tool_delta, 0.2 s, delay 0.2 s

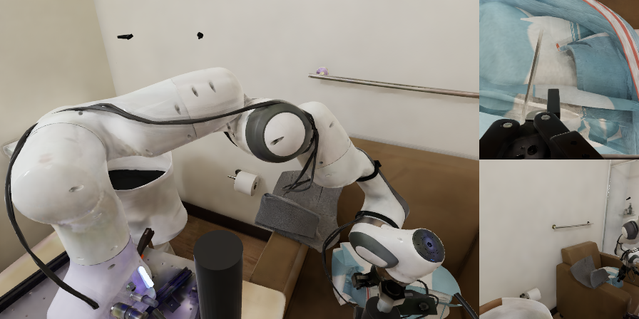R 393 767 507, 1 94 34, -100 2 0, 62. Camera 571, 0 53 85, 100 0 0

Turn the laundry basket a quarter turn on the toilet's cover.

R488515365499514510511
